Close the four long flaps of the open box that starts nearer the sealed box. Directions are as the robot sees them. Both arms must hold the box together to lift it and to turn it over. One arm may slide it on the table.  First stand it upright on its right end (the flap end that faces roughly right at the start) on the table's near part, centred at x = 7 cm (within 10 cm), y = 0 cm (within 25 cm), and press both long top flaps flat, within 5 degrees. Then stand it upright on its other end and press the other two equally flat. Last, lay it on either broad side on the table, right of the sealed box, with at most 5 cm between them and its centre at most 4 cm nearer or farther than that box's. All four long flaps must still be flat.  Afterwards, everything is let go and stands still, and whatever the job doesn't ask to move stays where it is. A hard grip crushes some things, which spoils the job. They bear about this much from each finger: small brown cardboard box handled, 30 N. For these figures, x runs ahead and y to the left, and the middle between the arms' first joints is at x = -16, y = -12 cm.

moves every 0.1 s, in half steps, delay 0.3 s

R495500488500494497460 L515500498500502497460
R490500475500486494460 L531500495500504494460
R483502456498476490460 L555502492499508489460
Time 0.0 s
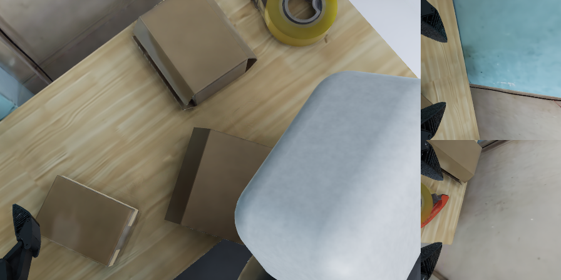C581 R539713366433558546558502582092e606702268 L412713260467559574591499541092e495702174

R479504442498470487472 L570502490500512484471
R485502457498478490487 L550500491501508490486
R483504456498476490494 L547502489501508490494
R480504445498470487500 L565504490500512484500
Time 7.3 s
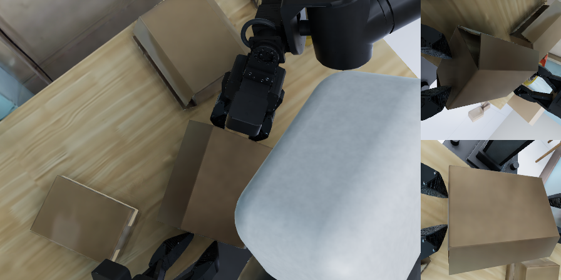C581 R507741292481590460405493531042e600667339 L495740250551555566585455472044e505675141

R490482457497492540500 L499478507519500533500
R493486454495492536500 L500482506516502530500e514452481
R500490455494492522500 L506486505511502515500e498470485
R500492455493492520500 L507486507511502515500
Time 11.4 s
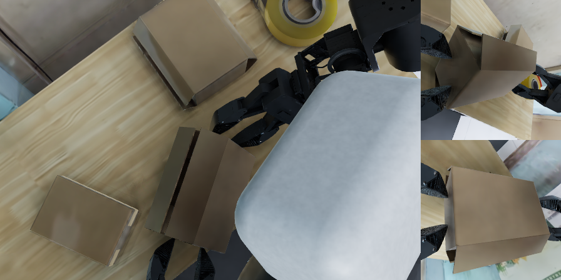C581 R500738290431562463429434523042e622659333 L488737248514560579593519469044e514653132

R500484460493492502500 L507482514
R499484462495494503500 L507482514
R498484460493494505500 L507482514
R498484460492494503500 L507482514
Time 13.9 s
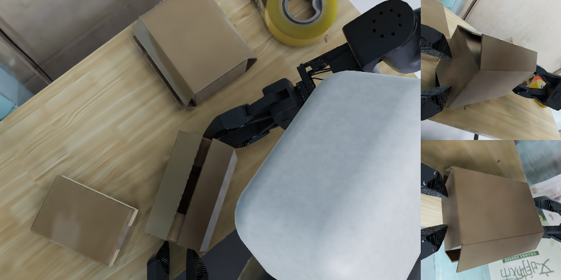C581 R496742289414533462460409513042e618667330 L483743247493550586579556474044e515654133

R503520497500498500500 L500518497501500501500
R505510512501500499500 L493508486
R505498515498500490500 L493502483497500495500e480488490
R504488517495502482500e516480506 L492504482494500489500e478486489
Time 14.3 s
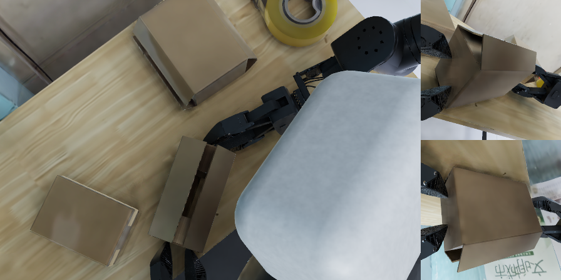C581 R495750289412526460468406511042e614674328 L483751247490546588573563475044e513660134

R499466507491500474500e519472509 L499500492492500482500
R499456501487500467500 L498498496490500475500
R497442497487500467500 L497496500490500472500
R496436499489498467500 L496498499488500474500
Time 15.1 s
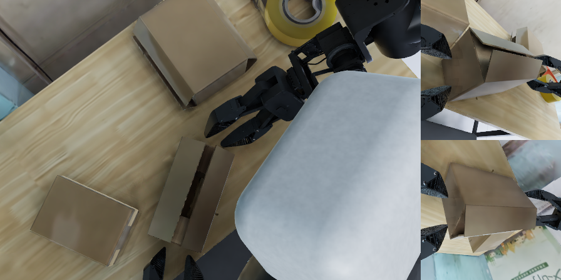C581 R498741291427552455435427522042e618664332 L482752244503557582587538470044e507659132

R488444487490500469500 L495494503490500475500
R486452474488498468500 L495496503490500475500
R482464457488496468500 L495498503490500475500
R477474453488498468500e430542510 L495496503490500475500
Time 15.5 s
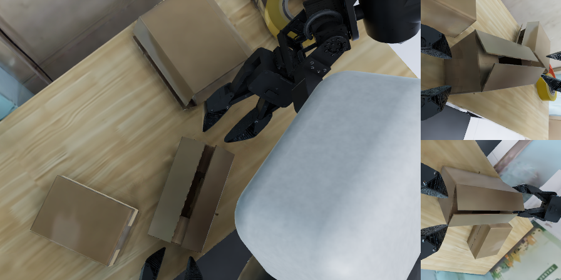C581 R498730291443565450418450528042e616660336 L483752243516562577593516468044e503659132

R477486445487498467500e418550505 L493496502490500475500
R477494442487498467500 L493496502490500475500
R478506446487498470500 L492498503490500475500
R479516452490498472500 L492498503491500476500
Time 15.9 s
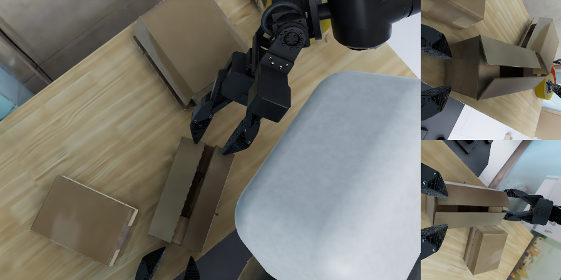C581 R496726283462573444408476531042e604665339 L483751243529563572594494468044e499662133

R488514471495498482500 L492498503495500488500
R490514478 L492500501493500486500
R493522483 L497498500493500481500
R494524479 L492500501493500483500
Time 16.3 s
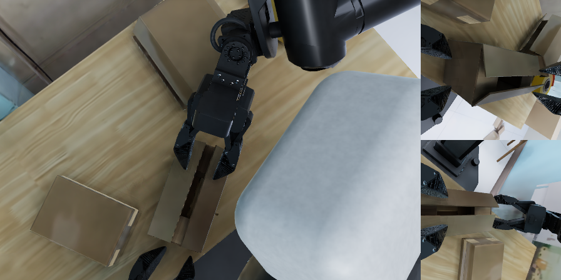C581 R492728274478575438405499532042e588672338 L483751243540562568592475469044e493666134

R497518482 L493500502495500490500
R498514487 L493500502
R499514492
R500514494
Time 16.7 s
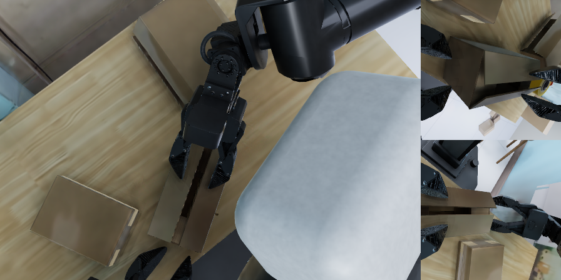C581 R491732271479575437405500532042e585674337 L483751243548559565588463470044e489669136

R501512496
R500512494 L499500499499500499500
R500512494
R500512494
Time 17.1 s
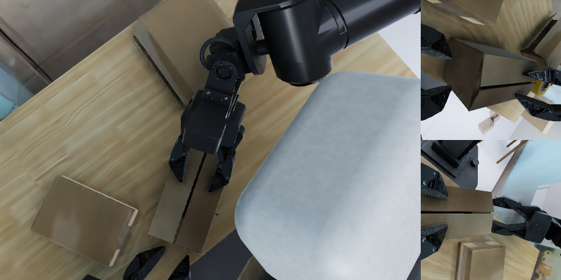C581 R491734270479575437405500532042e584676337 L483751244548560564587462470044e488670136

R501508496
R503508497
R503508497
R503508497
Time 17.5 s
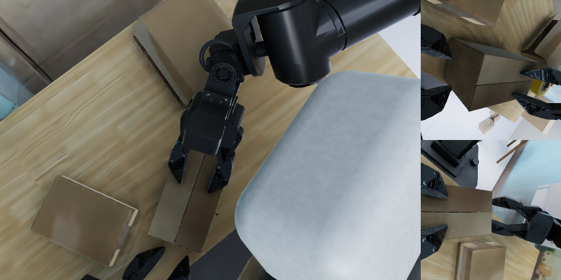C581 R490735270479575437405499531042e584676336 L483751243548560564587461470044e488670136

R503508497
R503508497
R503508497
R503508497
R504492501
R506478505
R512474532 L499500501
R516480557
R511492547
R513498549504504498500 L499502501
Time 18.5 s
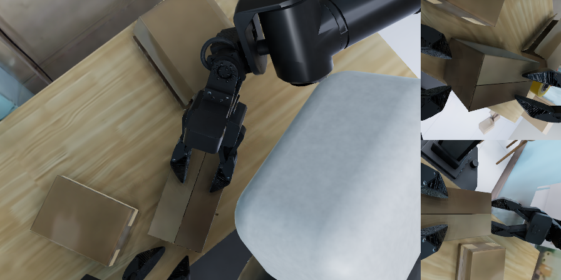C581 R492733271480575437405501531042e585675337 L483751243548560564587461470044e488670136

R519496557505502497500 L497502503501502499500
R518498567508504497500
R512506553508502497500 L499502501
R513516543508500497500e510498498 L499502501500502500500
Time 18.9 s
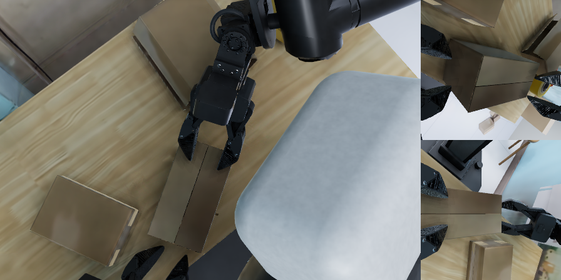C581 R495732281480576438405501532042e590671339 L482751244549559564587461470044e488670137

R507542525510500495500e499514492
R503564508508502494500
R504556493504500496500
R502556494505498494500
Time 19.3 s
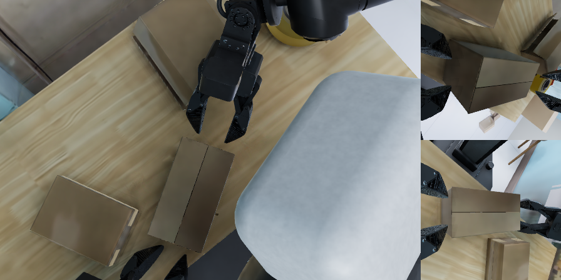C581 R498734292481580444406501533042e593669340 L482751244549559564587461469044e487671137

R501566496508498494500
R501548493505500497500
R500524484 L503500508
R493512478501500499500 L505500515
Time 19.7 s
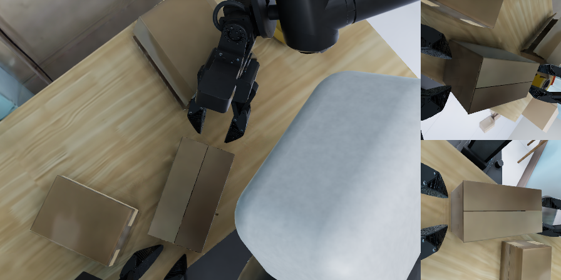C581 R498747293484584448406502533042e591672338 L482751244550559564587461469044e486671137

R494506471 L507496519
R495498469497496500500 L508494518
R498492472496494502500 L508490515504502501500
R498492469496494502500 L509486514506502500500
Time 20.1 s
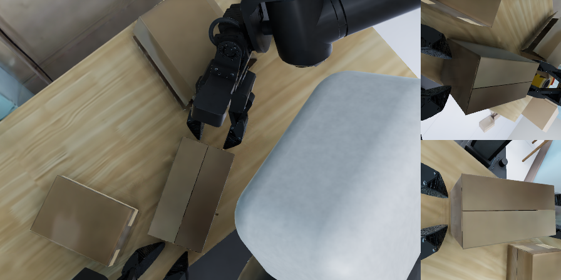C581 R498752290485586450406504534042e589675337 L483751246550559563586460469044e486672138

R497478470496494504500 L511472512507502501500
R498462472496494507500 L511460512507502504500
R501452474501496523500e542498495 L510450516512502516500
R503452473505498534500e569494491 L511448518517504529500
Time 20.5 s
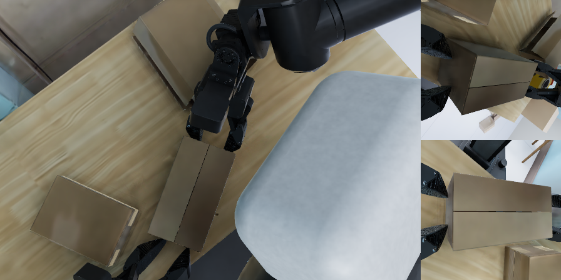C581 R498752289486586450406504533042e589675336 L483751247550559563587461469044e486672138

R511456470507500538500 L515448516519506533500
R512456468507500538500 L517448517519506533500
R514456467507500538500 L518450519519508533500
R514458467507500538500 L520452520522508533500
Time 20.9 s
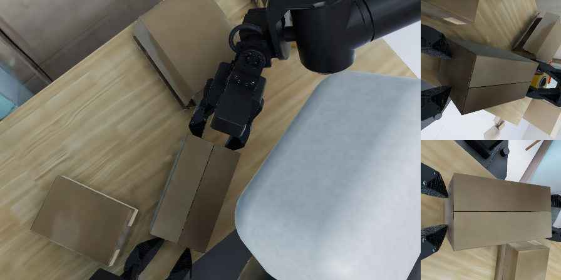C581 R498745289471585456407487534042e598673336 L483744248541563566591477466044e490666134

R516460466508500536500 L521456521523508531500e533466487
R519464466508502536500 L522460520522510530500
R518466465499498537500 L522462520526512525500
R516470464494492537500 L524466518531514519500
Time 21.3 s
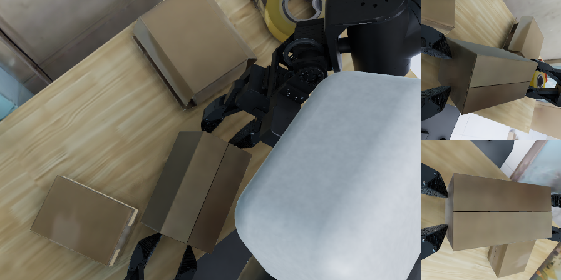C581 R499738291448578466416459535042e614666334 L483738249527564572592506461044e495658131

R515474465490488539500 L522470517532514518500
R517474462490486539500 L524474516532516518500
R518478468491484537500 L525476517534518519500
R518478468492484539500 L521480516534520519500
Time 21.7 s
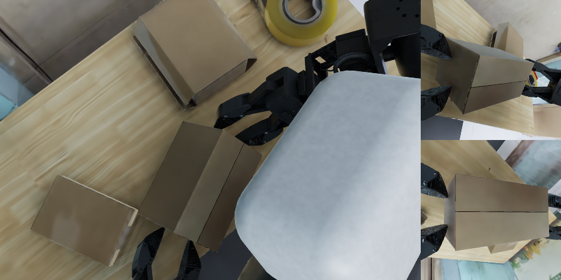C581 R502734292428563471430437534042e625657331 L483734251519556580585531458044e498654129

R515482471494482537500 L521480516534520519500
R516484469495480536500 L519484514532520521500
R513486474499480537500 L519484514531522519500
R513488474501480535500 L518486513531522519500
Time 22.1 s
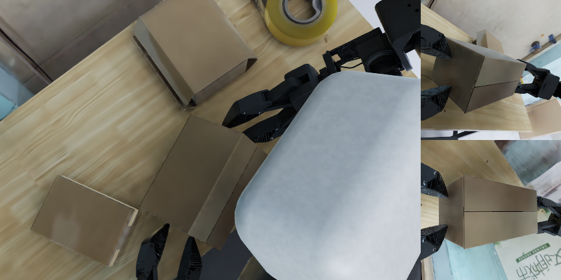C581 R505731292417542464447420529042e628654330 L485731253521541589575552458044e495658131

R510492474502478534500 L516490512532522521500
R509492478505478534500 L516490512531522519500
R504492480508476534500 L513490512530520521500
R503492481508476534500e471544496 L513492512530520521500
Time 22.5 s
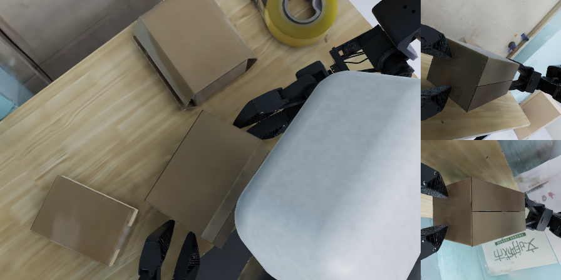C581 R508730292413522455466408521042e626658330 L486730255528526592560571462044e490665134

R502492483510474531500e470542498 L512492511528520519500
R502494483512476529500 L512492511527520521500
R499492486512476529500 L510490509527518521500
R496492486513474528500 L509492508525518520500
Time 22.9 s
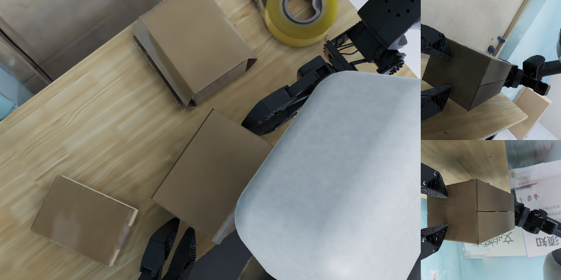C581 R510730292418507443486401509042e621665330 L487730256537513592542586470044e485674140

R493492486516474527500 L506492508525516520500
R492490488517474526500 L506490508524516521500
R492490488519474524500 L507490507522516520500
R492490488519474524500 L509490505521516521500
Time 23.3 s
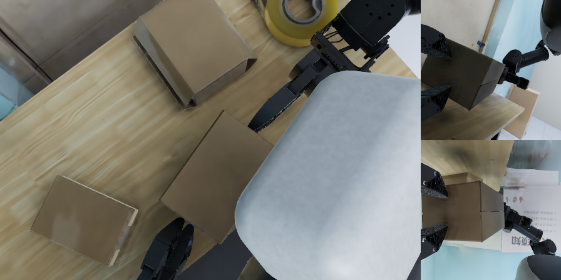C581 R512730292428499430505400496042e615669331 L488730257547505588524595482044e481681145

R492492488520474523500 L509490505520514523500
R491492489520474523500 L509490502520514523500
R489492488521474521500 L510492501520514523500
R489494488521474521500 L510494501519514524500
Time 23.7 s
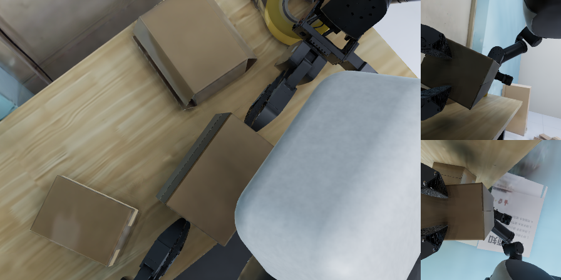C581 R512729292442500418523404484042e608671333 L488730257556501583507600494044e477683148

R489494488523474523500 L510494501517514523500
R489494488524476521500 L508494499517512523500
R491496486525476520500 L508496499516512525500
R490496484525474520500 L511496499514512526500
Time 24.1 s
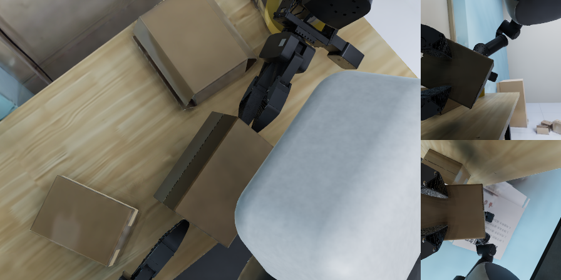C581 R512730292457508410540412473042e603671336 L488731257563502578489599507044e473682148

R489496485522476520500 L511496499514512523500
R489496485521480519500 L510498498511510521500
R493494483511488512500 L510496501506506511500
R493492483500494506500 L509492502
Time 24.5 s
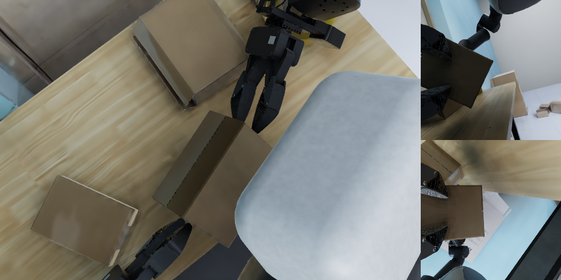C581 R511731292470521407555424465042e599669338 L488732256568508573471594517044e470680148

R496492483 L507490504
R496492483 L506490502
R493492483 L504492504
R493492483 L504492504
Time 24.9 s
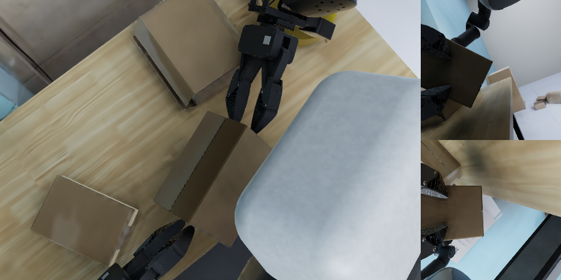C581 R511731292475527407561430463042e598668339 L488732255570511571465591521044e469679147

R493492483 L504492504
R495494485 L504492504
R493496483505492507500 L504494504506502505500
R493498483512488511500 L506496502509506514500
R492498482521484516500 L508498499511508521500
R492502482524482518500 L510500501510510525500
R493502481527482518500 L510502501510510525500
R493504481527482518500 L509500502510508525500
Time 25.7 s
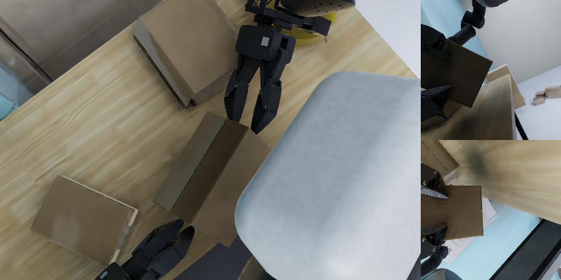C581 R510732292478533408565435461042e598668339 L488733255570514570458588524044e469678147

R493502481527482518500 L511502502509508526500
R494504479527484518500 L511502502510510528500
R496506478527486518500 L510502504510510528500
R499508477527486518500 L512504505509508526500
